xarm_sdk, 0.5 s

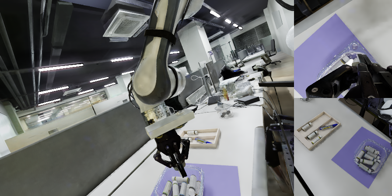R 384 203 155, -18 12 -98, 55 84 0, 0. Camera 138 466 434, 71 -70 -6, -67 -64 -38
arm.set_servo_cartesian([384.2, 202.6, 155.0, 179.9, -12.3, 146.8])
arm.set_gripper_position(0)

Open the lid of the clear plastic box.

arm.set_servo_cartesian([340.2, 232.8, 103.7, 179.9, -12.3, 146.8])
